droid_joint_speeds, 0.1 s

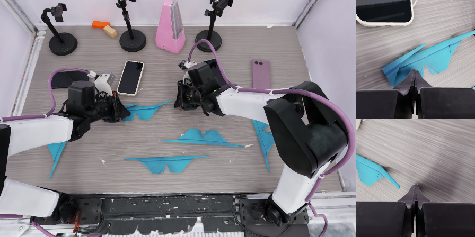R joints 32 114 61 4 -13 22, 358 -18 18, 42 54 -73, 36 -84 -42, 0. L joints -13 94 32 19 20 -17, 324 161 22, 58 -48 -66, -23 -87 44, 0. Camera 15 -13 709, 38 -1 -92, 0 -100 1

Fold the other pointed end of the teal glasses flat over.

[0.01, 0.01, 0.03, -0.03, 0.01, 0.01, 1.00, 0.00, -0.01, -0.01, 0.00, 0.00, 0.00, 1.00]
